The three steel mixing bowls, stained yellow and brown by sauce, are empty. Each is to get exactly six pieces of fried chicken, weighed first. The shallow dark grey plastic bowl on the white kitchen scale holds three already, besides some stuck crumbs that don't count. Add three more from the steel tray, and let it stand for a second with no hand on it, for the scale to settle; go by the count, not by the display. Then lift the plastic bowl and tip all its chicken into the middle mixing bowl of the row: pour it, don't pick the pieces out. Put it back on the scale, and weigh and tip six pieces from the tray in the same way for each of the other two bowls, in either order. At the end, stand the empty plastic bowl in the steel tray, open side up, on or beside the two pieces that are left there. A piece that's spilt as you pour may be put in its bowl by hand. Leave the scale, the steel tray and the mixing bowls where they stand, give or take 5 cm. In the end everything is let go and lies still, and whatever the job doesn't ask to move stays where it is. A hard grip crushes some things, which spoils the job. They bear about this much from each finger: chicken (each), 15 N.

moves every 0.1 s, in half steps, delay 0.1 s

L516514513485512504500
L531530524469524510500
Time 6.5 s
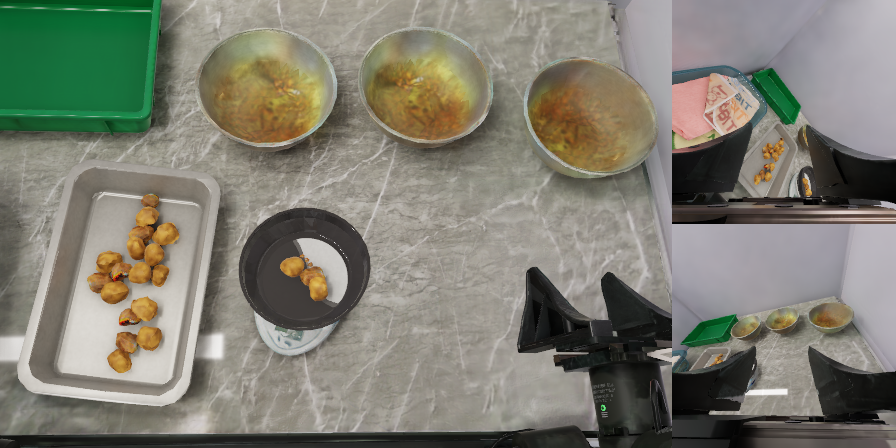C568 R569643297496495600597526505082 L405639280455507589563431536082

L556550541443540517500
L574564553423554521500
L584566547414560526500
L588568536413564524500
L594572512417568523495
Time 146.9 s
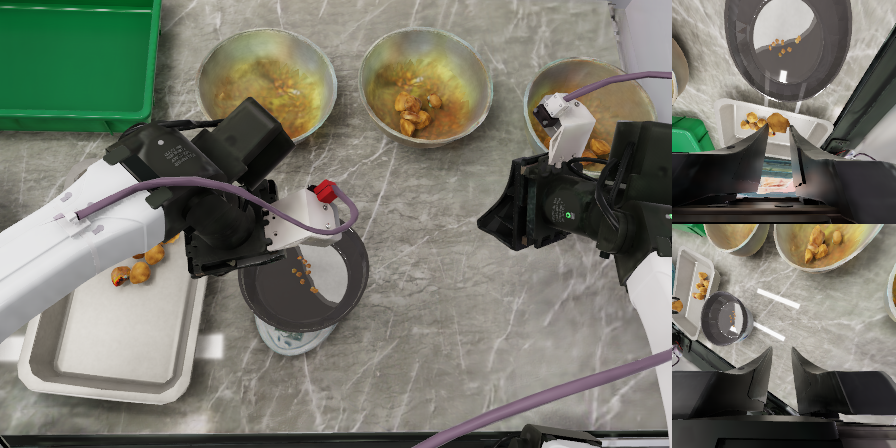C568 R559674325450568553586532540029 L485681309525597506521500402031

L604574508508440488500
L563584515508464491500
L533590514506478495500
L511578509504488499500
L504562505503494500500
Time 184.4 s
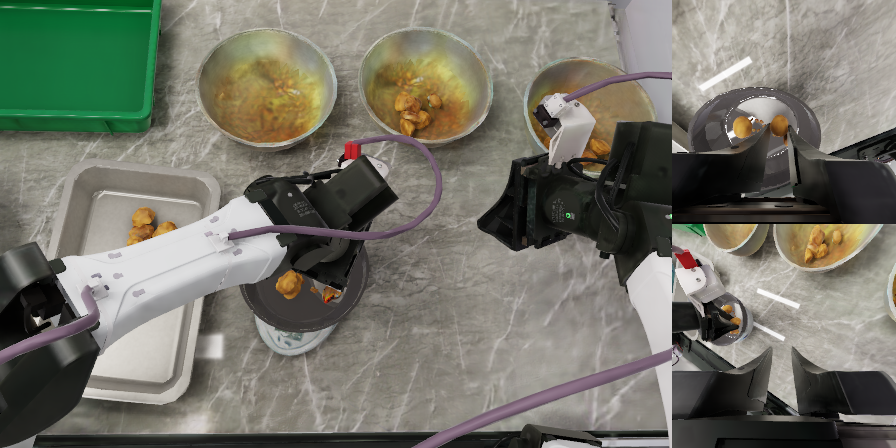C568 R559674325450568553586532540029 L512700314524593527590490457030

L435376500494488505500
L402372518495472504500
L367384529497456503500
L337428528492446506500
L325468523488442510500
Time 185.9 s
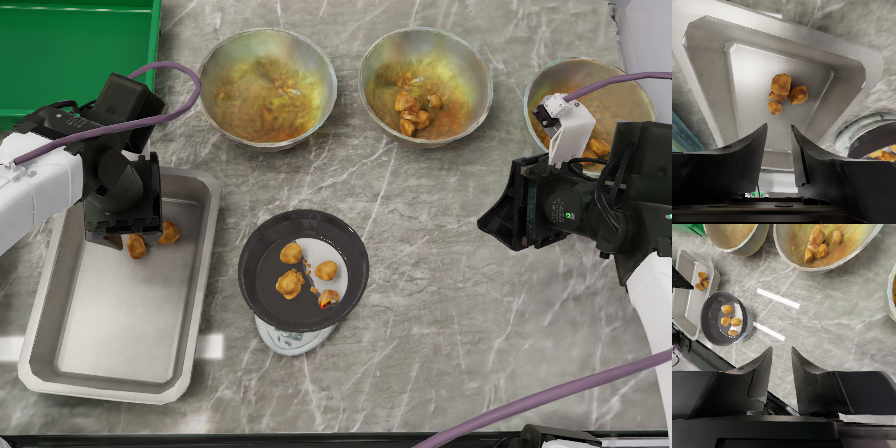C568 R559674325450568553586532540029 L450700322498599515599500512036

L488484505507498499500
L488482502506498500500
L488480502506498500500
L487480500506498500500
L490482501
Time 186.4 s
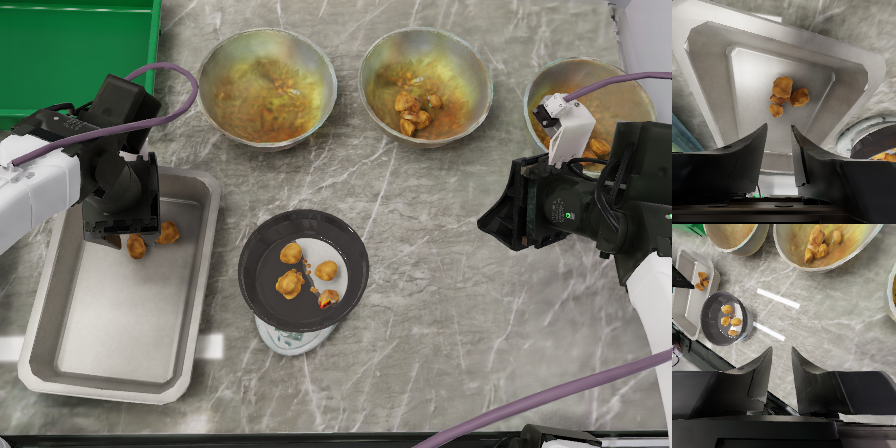C568 R559674325450568553586532540029 L449700323499599517599500511036

L492490499
L493500495
L495506494
L496506495
L497504497
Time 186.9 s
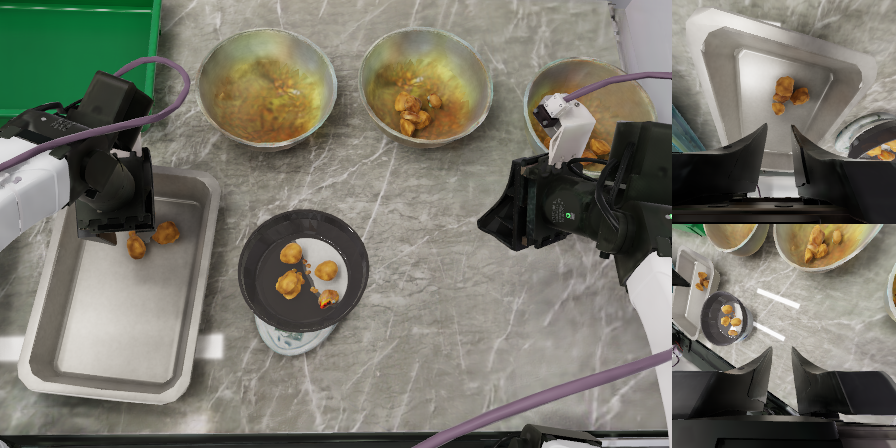C568 R559674325450568553586532540029 L449698323499598519599499512036

L497502497
hold
hold
hold
hold
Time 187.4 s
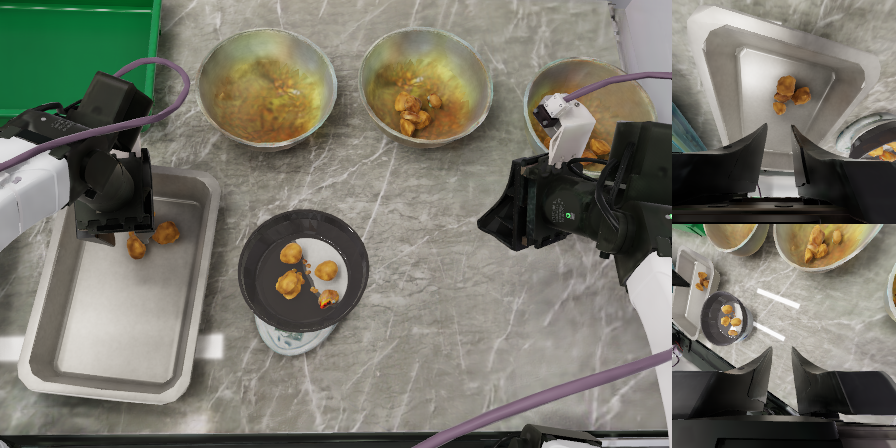C568 R559674325450568553586532540029 L448698323498598518599500512036

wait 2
L502516506502496499500
L503530513504492499500
L503544513504492499500
L503554513504492499500
L506554513503492497500
L505550512503494497500
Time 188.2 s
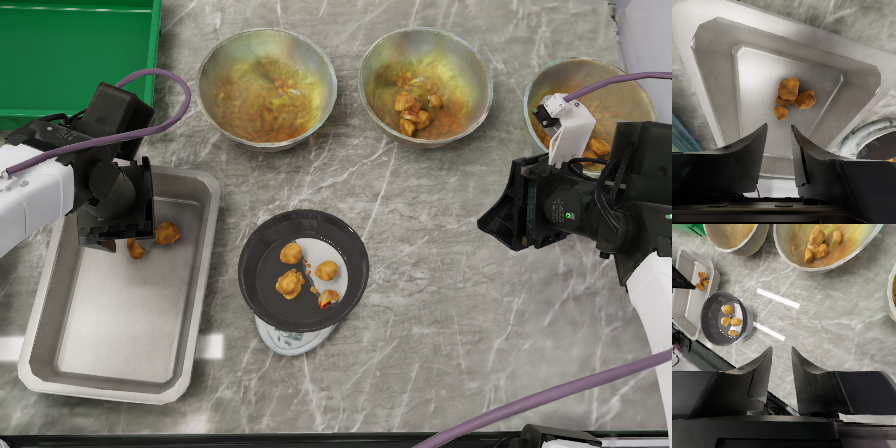C568 R559674325450568553586532540029 L447704322497598517599501513036

L506540513503494497500
L506534513504494499500
L508528512503494497500
L506526510503494497500
L505524509
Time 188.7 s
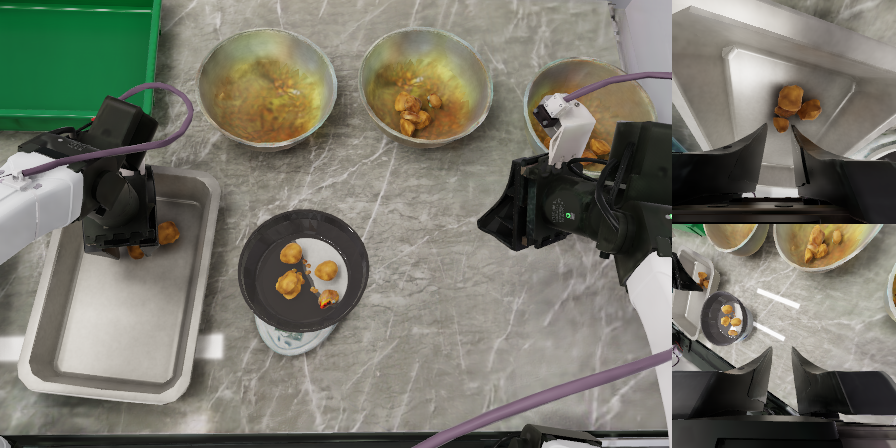C568 R559674325450568553586532540029 L447709322497598517599501513036

L506522508
L506520508
L505520506
L505516506502496499495
L505516506502496499495
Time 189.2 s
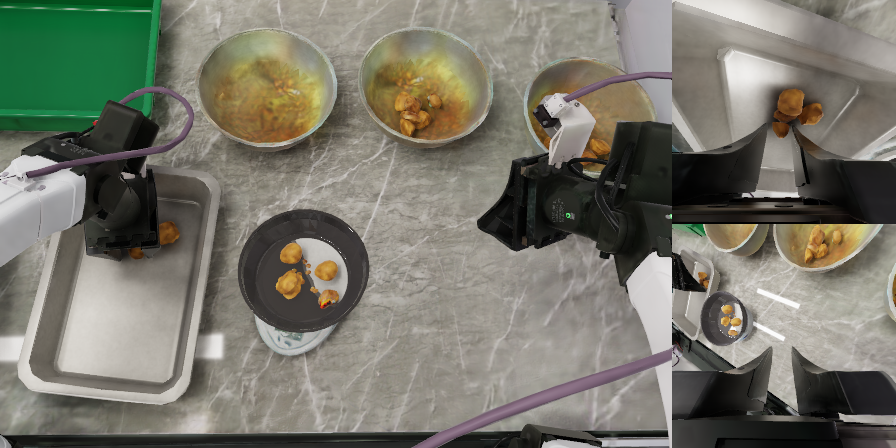C568 R559674325450568553586532540029 L447711322497598518599501513035

L504514505502496499495
L504514505500496500495
L504514505500496500495
L503514503500496500495
L501514502500496500495
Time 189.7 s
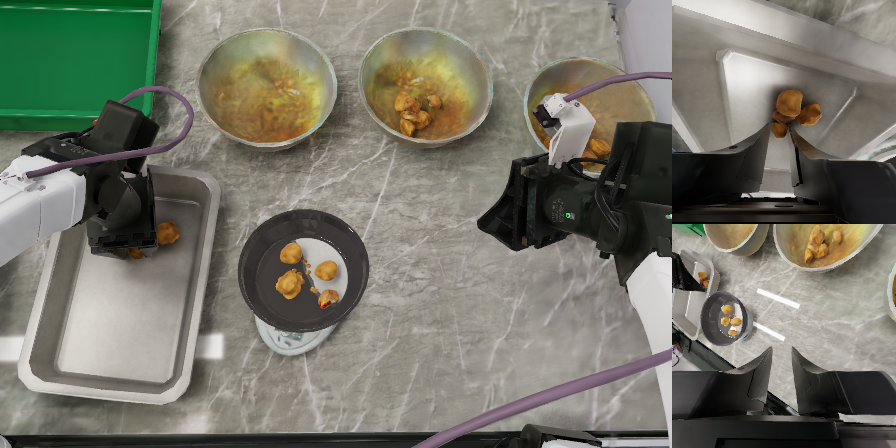C568 R559674325450568553586532540029 L448711323498598518599500514027

L501514502500498500495
L501514502498498501495
L498514501498498501495
L500514500498498501495
L500514500498498501495
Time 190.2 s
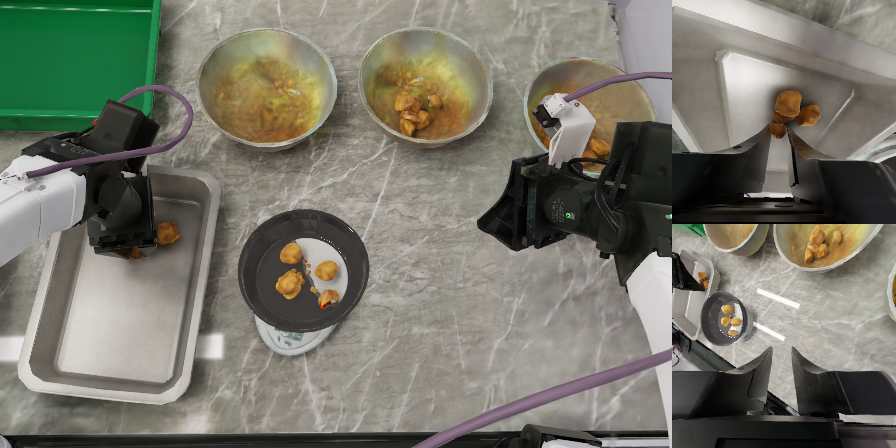C568 R559674325450568553586532540029 L448711323498598519599499515022

L500514500498498501508
L500514500
L498500494497500503500
L495488488493500504500
L495466488493500504500
L494446487493500504500
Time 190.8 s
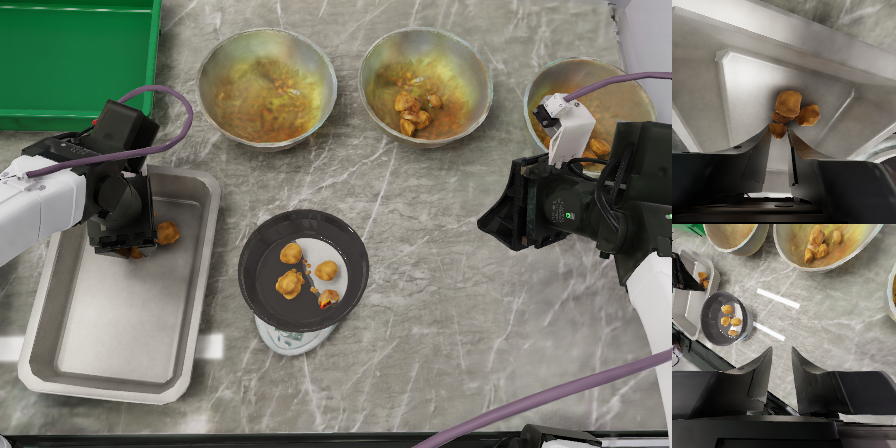C568 R559674325450568553586532540029 L448711323498598518599499515021

L499426498498500501500
L506410513506500498500
L509418516509500495500
L508432512509500495500
L505446506507500496500
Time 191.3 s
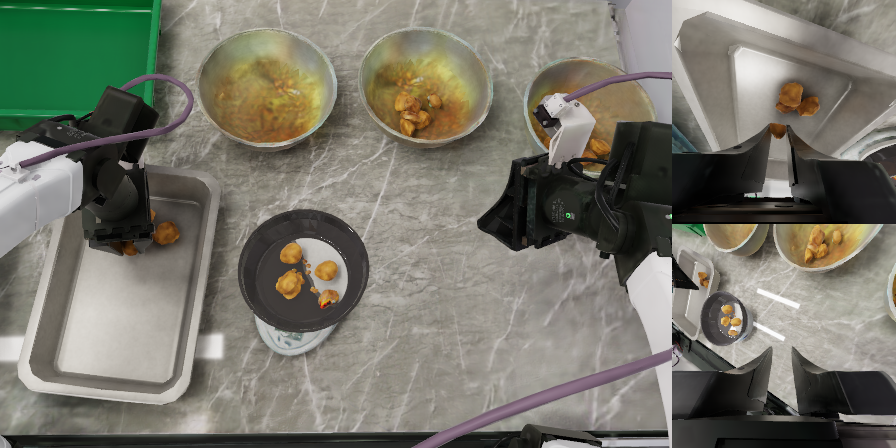C568 R559674325450568553586532540029 L447705323496599515599502515021

L505454503507500496500
L506454508507500496500
L508454509509500495500
L508458509509500495500
L506470508507500496500
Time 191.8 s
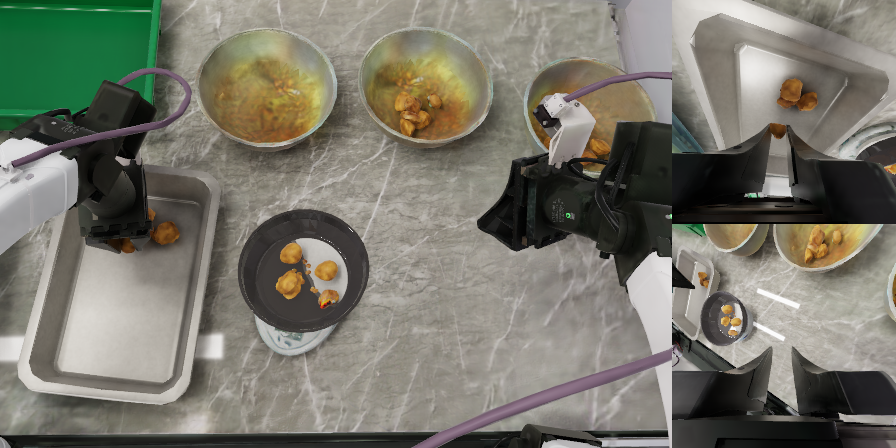C568 R559674325450568553586532540029 L447702323496599516599502515021

L504488502
L503502497
L503506497
L503506497
L503506500
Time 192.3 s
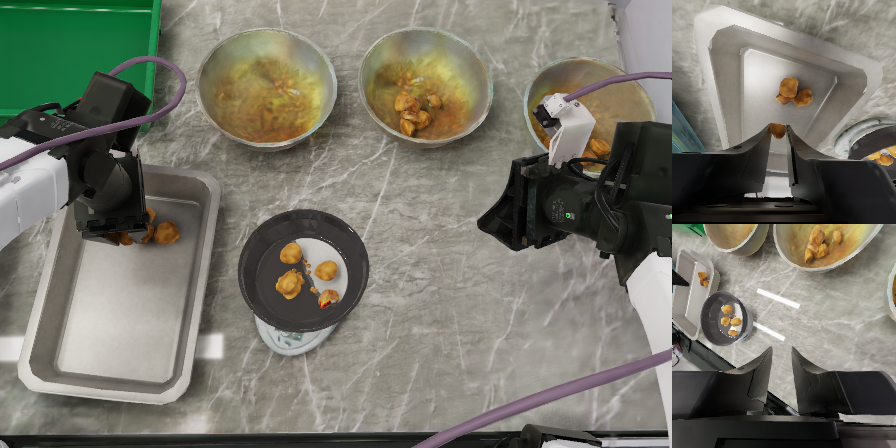C568 R559674325450568553586532540029 L448698323497598519599500516021

L502506499
L502506499
L502506499
L500506500
L500506500
L500506500
L515486487496500501500
L529466475491500502500
L572436468494510502500
L606410465497520500500
L641416462502538499500
L652432457503552497500
L657462453503562500500
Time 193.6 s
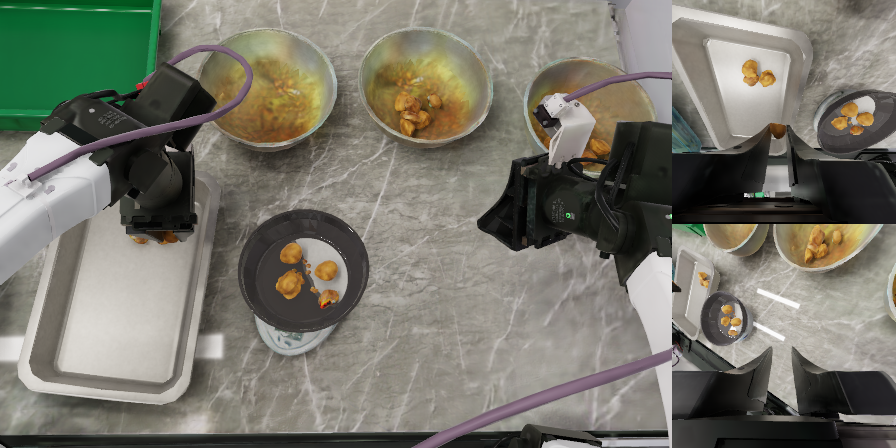C568 R559674325450568553586532540029 L471683319504597522600497497021

L657478453503570500500
L658490458506572498500
L660496463509574495500
L637522473510560494500
L618548484510548494500
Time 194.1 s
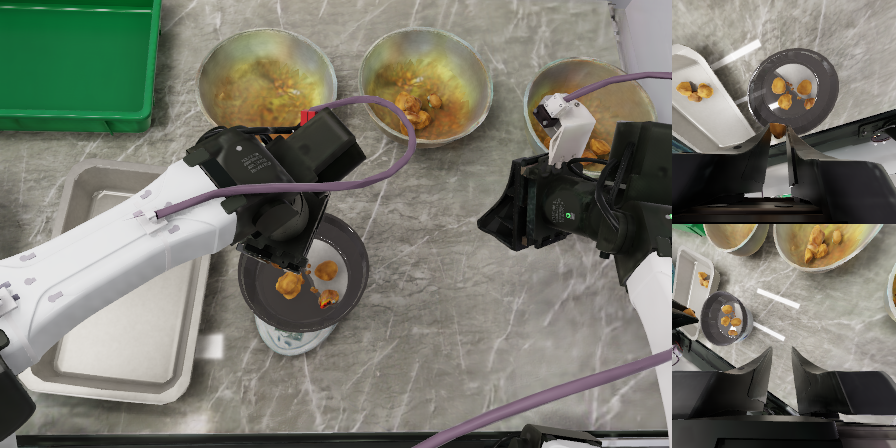C568 R559674325450568553586532540029 L501682311515597522591495459021

L574568492507530496500
L548572504505516496500
L524560506503508497500
L507552502501506502500
L503536500
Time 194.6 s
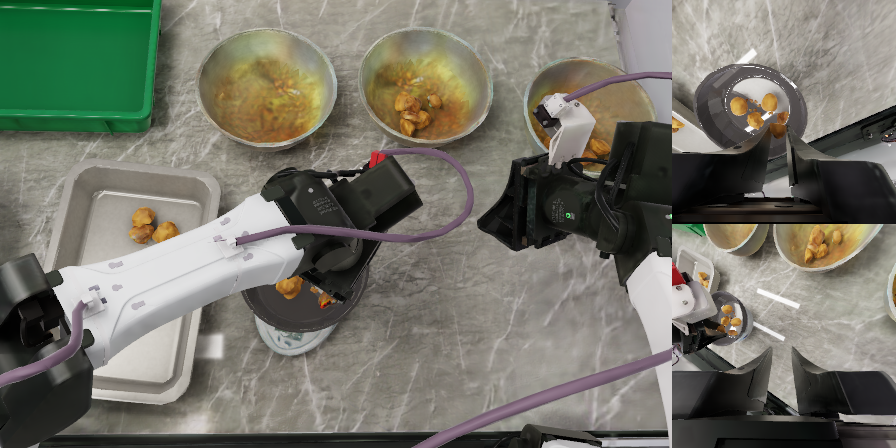C568 R559674325450568553586532540029 L513693308519596520584495446021

L501524502
L498516501
L497514500
L497512500
L497506500
